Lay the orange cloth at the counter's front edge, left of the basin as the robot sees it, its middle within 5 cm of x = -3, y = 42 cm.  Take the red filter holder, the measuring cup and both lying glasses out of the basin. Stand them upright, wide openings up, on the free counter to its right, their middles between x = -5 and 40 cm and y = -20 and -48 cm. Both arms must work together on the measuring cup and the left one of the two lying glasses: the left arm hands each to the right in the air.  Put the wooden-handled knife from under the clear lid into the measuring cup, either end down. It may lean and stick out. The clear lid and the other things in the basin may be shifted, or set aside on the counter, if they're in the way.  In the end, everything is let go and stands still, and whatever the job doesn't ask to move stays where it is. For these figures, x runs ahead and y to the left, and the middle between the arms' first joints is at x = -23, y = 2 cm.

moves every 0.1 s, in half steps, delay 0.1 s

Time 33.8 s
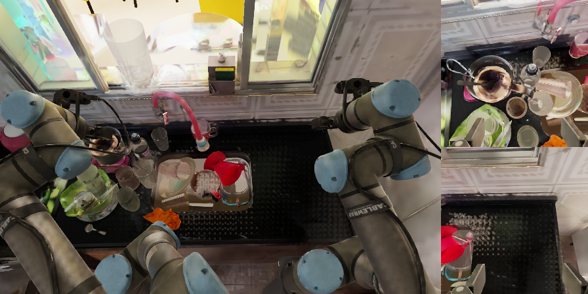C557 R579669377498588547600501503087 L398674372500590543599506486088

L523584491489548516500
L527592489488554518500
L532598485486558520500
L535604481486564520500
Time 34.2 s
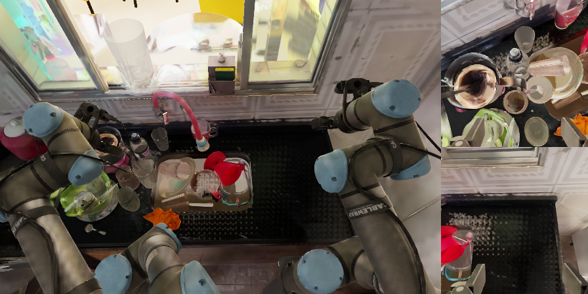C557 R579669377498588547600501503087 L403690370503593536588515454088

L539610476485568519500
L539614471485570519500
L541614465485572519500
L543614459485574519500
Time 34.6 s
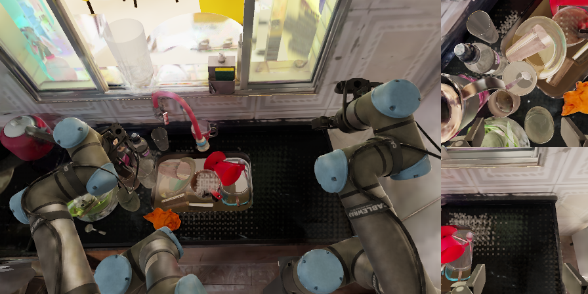C557 R579669377498588547600501503087 L410710365504597525558518420088

L543610455484574516500
L541606451485572514500
L538600448485570511500
L536594447487568513500
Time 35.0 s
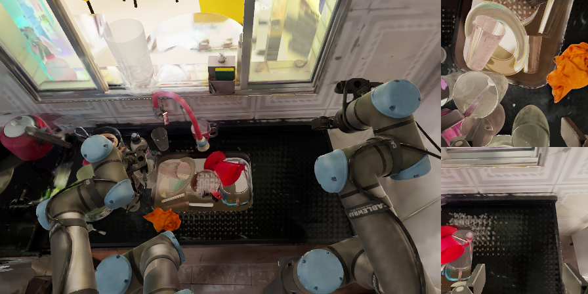C557 R579669377498588547600501503087 L418730356504599513514512402088

L533586448488564511500
L529578447489558509500
L526566452488552506500
L521556459489544505500
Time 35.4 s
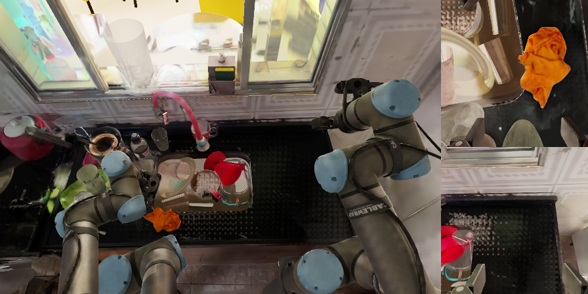C557 R579669377498588547600501503087 L423745346501600504475505403088

L517546465492536504500
L511534474496526502500
L507520483497516501500
L503508492499506502500
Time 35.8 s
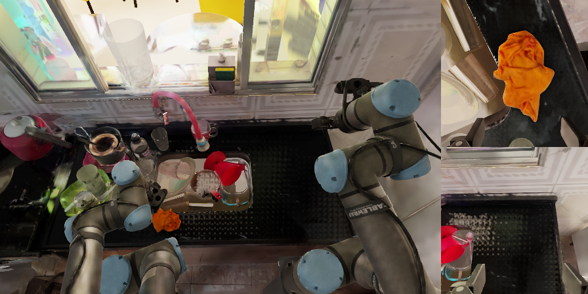C557 R579669377498588547600501503087 L426752341500600500458500409088

hold
hold
hold
hold
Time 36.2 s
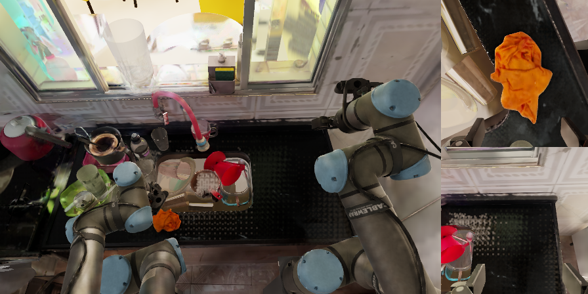C557 R579669377498588547600501503087 L426752341500600500458500409088

L500510500
L500518500
L498526499500502500500
L498526499
L498528499
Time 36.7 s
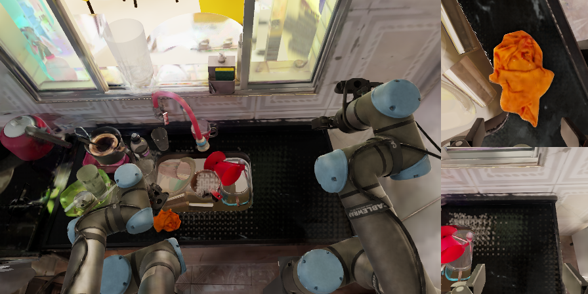C557 R579669377498588547600501503087 L425756341499600500457500410088

L500528500
L500528500
L500526500
L500518500
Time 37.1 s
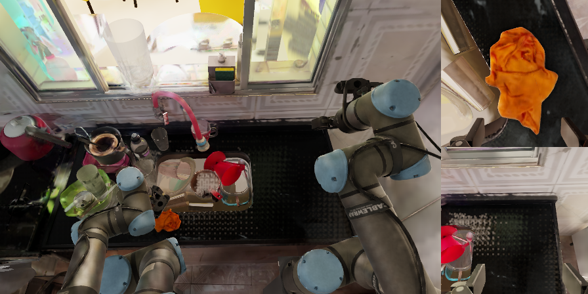C557 R579669377498588547600501503087 L425761341499600500457500410088

L500516500500502500500
L500516500
L501516498
L501516498
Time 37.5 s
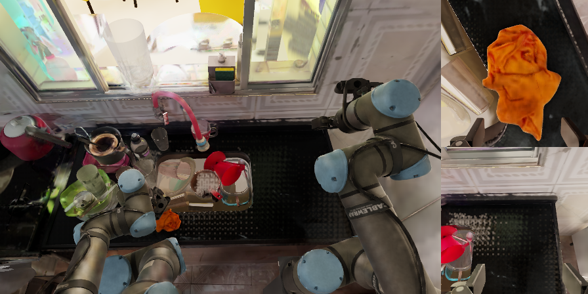C557 R579669377498588547600501503087 L425764340499600500456500410088

L500514500
L500516500
L500508500
L500508500
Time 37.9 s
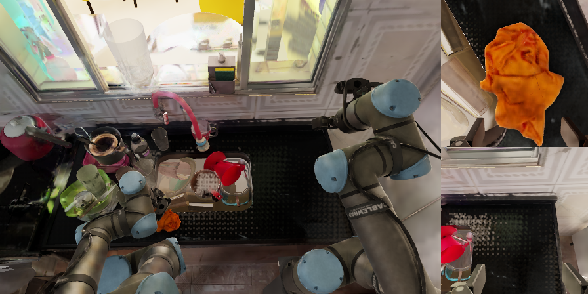C557 R579669377498588547600501503087 L425766340499600500456500410088

L500508500
L500512500
L500510500
L500506500
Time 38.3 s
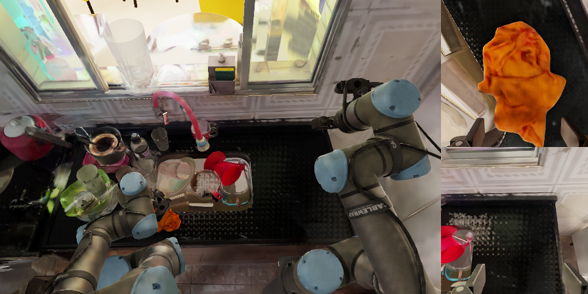C557 R579669377498588547600501503087 L425768340499600500456500410088

L500506500
L500506500
L500506500
L500506500
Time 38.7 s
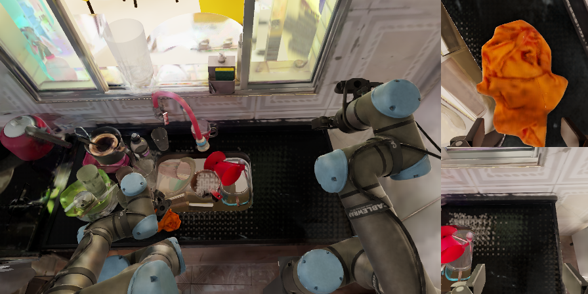C557 R579669377498588547600501503087 L425769340499600500456500410088

L500506500
L500506500
L500504500
L500506500
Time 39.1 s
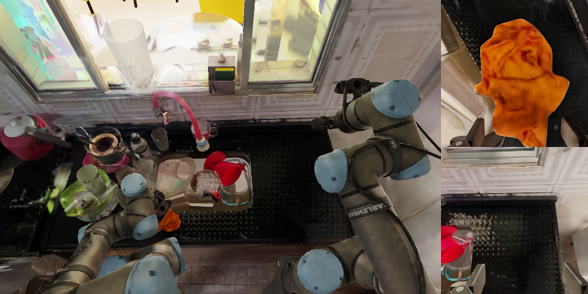C557 R579669377498588547600501503087 L425770340499600500456500410088

L502506501
L502506501
L500504500
L500504500
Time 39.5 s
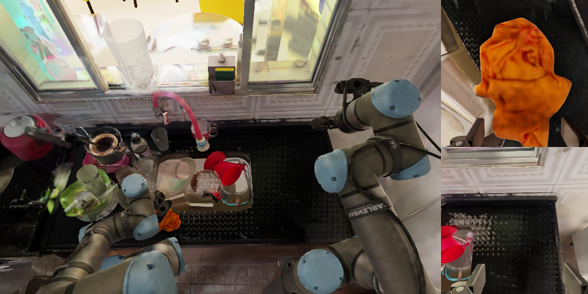C557 R579669377498588547600501503087 L425771340499600500456500410088

L500506500
L500506500
L500504500500500500460
L500500500500500500460
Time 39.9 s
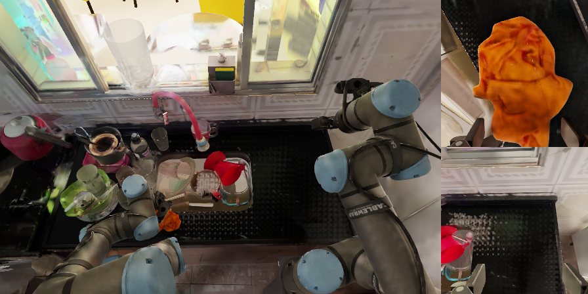C557 R579669377498588547600501503087 L425772340499600500456500410087

L502500501500500500460
L500498500500500500471
L499498502500500500484
L499498502500500500484
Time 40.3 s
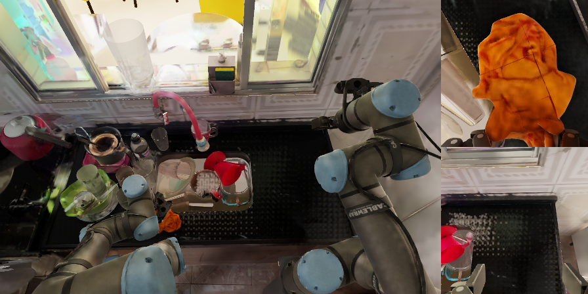C557 R579669377498588547600501503087 L425772340500600500456500410061

L501500503500500500484
hold
hold
hold
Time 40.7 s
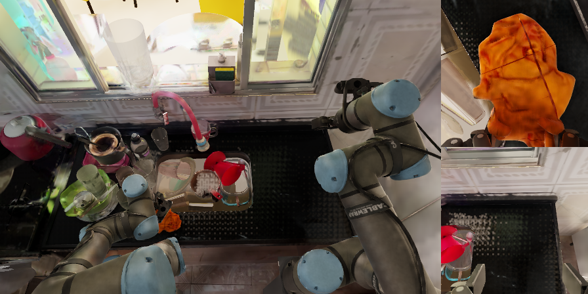C557 R579669377498588547600501503087 L425772340500600500456500410060

hold
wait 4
L500492500
L498486499
L496476499500498500490
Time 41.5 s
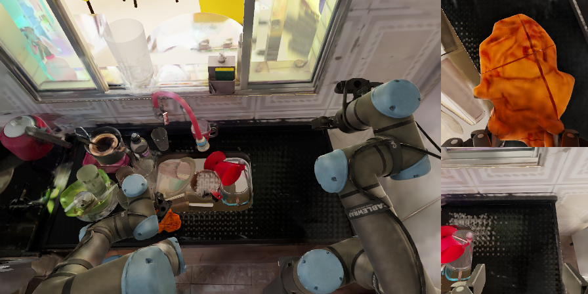C557 R579669377498588547600501503087 L425770340500600500456500410060

L493474500500494500490
L490472500500492500490
L488474499498490499490
L486474495497490501490
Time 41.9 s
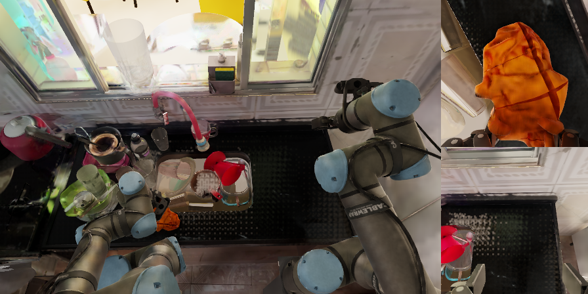C557 R579669377498588547600501503087 L424766340500600499460499409060

L487474494497488501490
L486476488499488502490
L486478485500486500490
L484482481499486502490
